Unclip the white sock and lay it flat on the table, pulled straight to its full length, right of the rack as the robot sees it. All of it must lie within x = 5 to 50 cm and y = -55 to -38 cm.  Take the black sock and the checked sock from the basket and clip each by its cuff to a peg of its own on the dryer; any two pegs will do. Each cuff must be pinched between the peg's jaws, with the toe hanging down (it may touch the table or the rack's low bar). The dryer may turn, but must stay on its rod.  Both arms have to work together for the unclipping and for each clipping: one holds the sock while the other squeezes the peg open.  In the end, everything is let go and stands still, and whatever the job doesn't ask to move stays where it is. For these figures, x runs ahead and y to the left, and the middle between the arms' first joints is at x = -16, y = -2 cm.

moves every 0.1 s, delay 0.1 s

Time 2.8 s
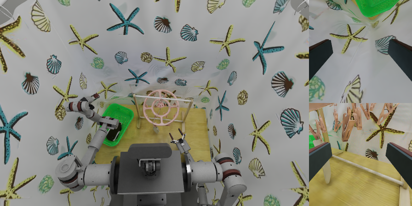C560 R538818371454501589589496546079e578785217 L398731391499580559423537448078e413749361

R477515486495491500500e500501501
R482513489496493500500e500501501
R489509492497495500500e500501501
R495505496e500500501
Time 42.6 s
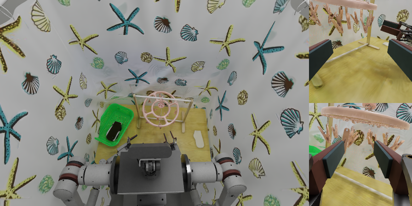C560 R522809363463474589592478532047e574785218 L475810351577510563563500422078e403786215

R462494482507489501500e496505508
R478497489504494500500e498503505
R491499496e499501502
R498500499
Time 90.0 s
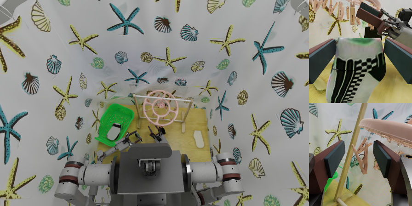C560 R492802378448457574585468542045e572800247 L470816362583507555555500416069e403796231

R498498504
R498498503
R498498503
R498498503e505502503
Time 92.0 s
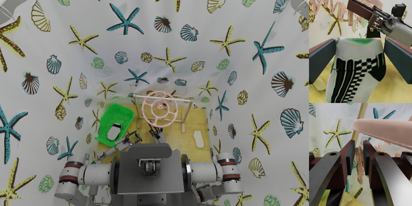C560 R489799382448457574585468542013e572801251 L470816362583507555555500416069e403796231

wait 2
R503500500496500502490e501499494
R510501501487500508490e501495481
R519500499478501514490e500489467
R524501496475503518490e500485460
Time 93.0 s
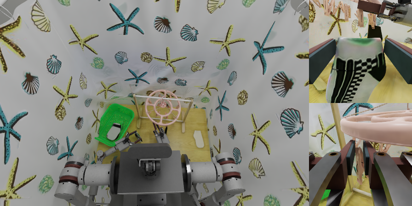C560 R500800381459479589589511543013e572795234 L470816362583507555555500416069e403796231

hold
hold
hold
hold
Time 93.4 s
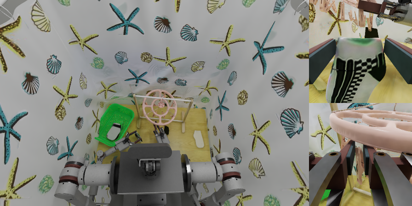C560 R500800381459479589589512543013e573795233 L470816362583507555555500416069e403796231

hold
hold
hold
hold
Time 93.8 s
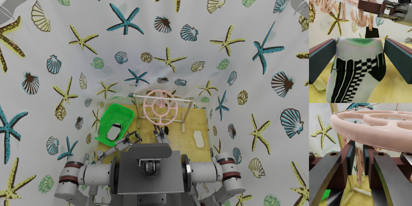C560 R500800381459479589589512543012e573795233 L470816362583507555555500416069e403796231

hold
hold
hold
hold
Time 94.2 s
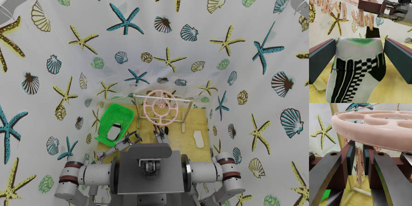C560 R500800381459479589589512543012e573795233 L470816362583507555555500416069e403796232

L505500504500500499500e500502503
L517499514501498498500e503504509
L532500524502495497500e507506516
L544502529502494496500e510508521
L552505529501494496500e512509526
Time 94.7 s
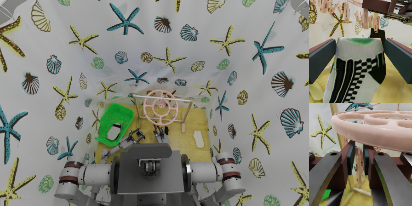C560 R500800381459479589589512543012e573795233 L478817369580504560560500420069e404798235

L553506527501494498500e512508527
L549508521501495500500e511507525
L539507514500497501500e509505520
L524504508e506503512
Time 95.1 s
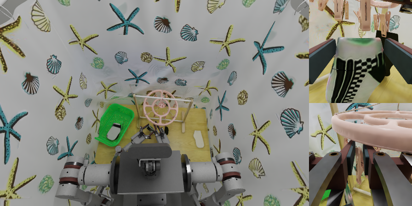C560 R500800381459479589589512543012e573795233 L498820380575501566566500425069e409801245

L510502503e503501505
L502500501
hold
hold
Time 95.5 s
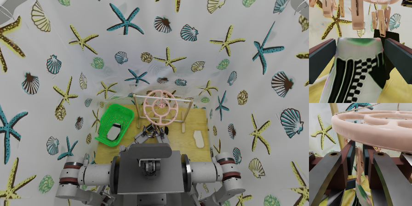C560 R500800381459479589589512543012e573795233 L503821381575502567567500425069e410801248

hold
L500497502
L501493503
L501491502
L501491501e487502504
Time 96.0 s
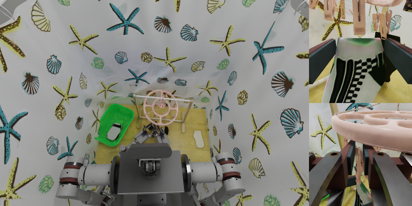C560 R500800381459479589589512543012e573795233 L503819382574502567567499426069e409802248

L501491500e485502505
L501492499
L500492499
L500491500
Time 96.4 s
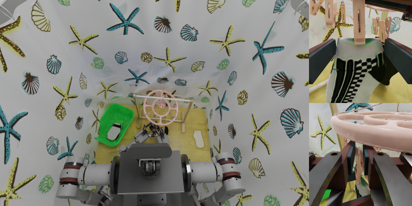C560 R500799381460479589589512543012e573795233 L503815382574502567567499426069e406802250

L500495500
Le494501502
Le494501502
hold
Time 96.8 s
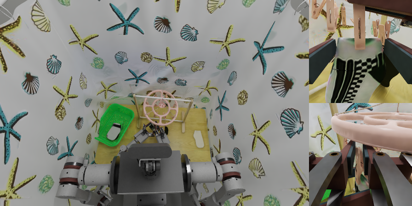C560 R500799381460479589589512543012e573795233 L503814382574502567567500426069e405802250

hold
hold
R500500500500500500531
R500500500500500500531
R500500500500500500526
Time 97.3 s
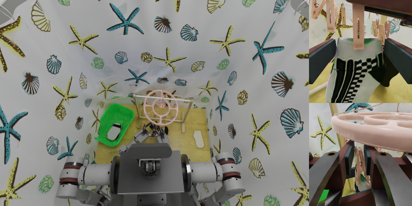C560 R500799381460479589589512543034e573795233 L503814382574502567567500426069e404802250

R500500500500500500508
hold
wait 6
R507502486e498493486
R521507455501501501500e499475458
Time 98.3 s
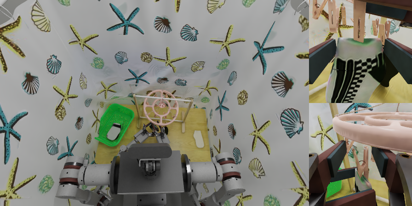C560 R501800379459479589589512544041e573791228 L503814382574502567567500426069e404802250

R530511432e500460439
R523511441498500499500e500463449
R511506472e500481476
R503502494
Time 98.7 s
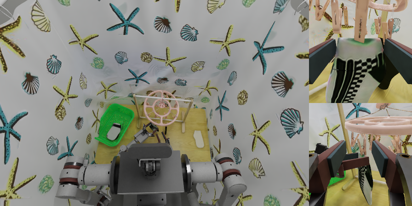C560 R510803358460479589589512543041e573782214 L503814382574502567567500426069e404802250

R500500500
hold
hold
hold
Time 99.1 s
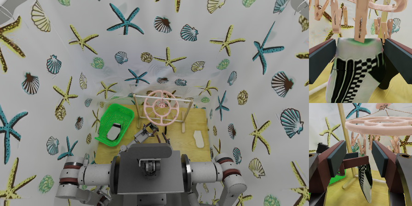C560 R510803358460480589589512543041e573781212 L503814382574502567567500426069e404802250

L502504503e501501503
L504512508e499503511
L504514509e497503514
L502507506e499502508
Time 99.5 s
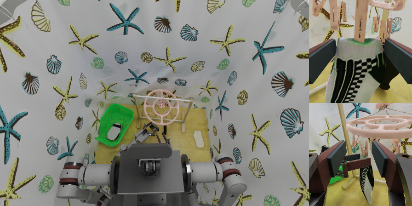C560 R510803358460480589589512543041e573781212 L504816384574501567567500426069e404803252

L500502502
hold
hold
hold
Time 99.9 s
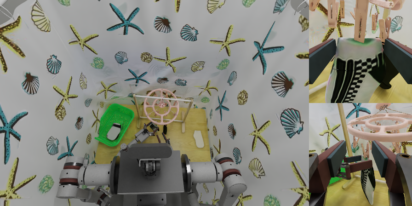C560 R510803358460480589589512543041e573781212 L504817385574501567567500426069e404803254

hold
hold
L500500500500499500514
L500500500500499500509
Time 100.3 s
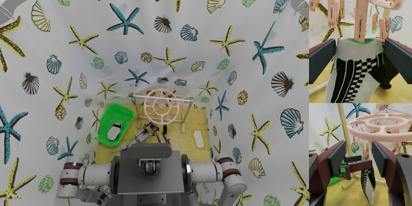C560 R510803358460480589589512543041e573781212 L504817385574501567567500426070e404803254

L500500499500500500508
hold
hold
hold
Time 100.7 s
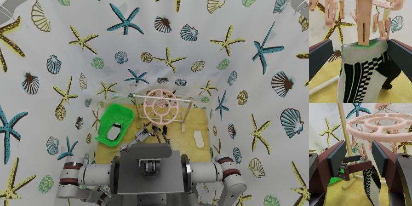C560 R510803358460480589589512543041e573781212 L504817385574501567567500426077e404803254

hold
hold
hold
hold
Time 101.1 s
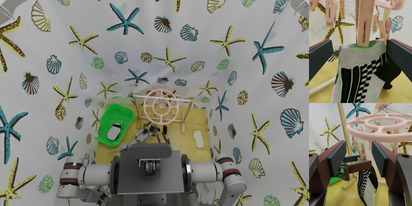C560 R510803358460480589589512543041e573781212 L504817385574501567567500426077e404803254

hold
hold
hold
L487500489e500496483
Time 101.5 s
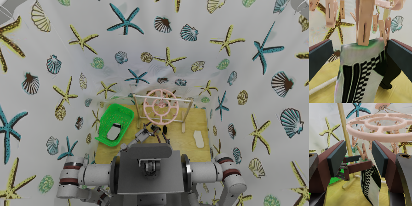C560 R510803358460480589589512543041e573781212 L504817385574501567567500426077e404802252

L457497462499500499500e498486446
L432496441e496473419
L440498448500499501500e497473432
L471501476e498486469
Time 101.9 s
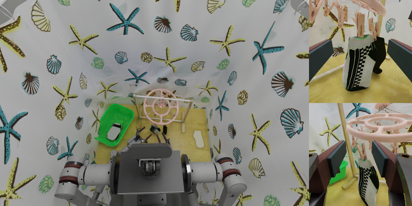C560 R510803358460480589589512543041e573781212 L487816369575501567567500425077e404797234

L493501495
hold
hold
hold
